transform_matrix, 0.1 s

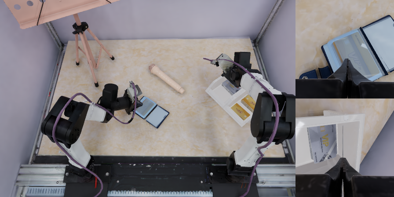R 424 -387 90, 59 -18 -79, 51 -68 53, 1. L 326 86 38, 40 -81 -42, -89 -45 1, 0. Camera -158 15 962, 48 3 -87, 1 -100 -3
right matrix: 0.632 0.506 0.587 0.424 0.711 -0.681 -0.179 -0.387 0.309 0.530 -0.789 0.090; gripper: 0.001
left matrix: 0.200 -0.894 0.402 0.326 -0.371 -0.449 -0.813 0.086 0.907 0.014 -0.422 0.038; gripper: 0.000

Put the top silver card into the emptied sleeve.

right matrix: 0.633 0.505 0.587 0.419 0.711 -0.679 -0.183 -0.382 0.306 0.534 -0.789 0.098; gripper: 0.000
left matrix: 0.202 -0.887 0.415 0.328 -0.380 -0.462 -0.801 0.087 0.903 0.004 -0.430 0.035
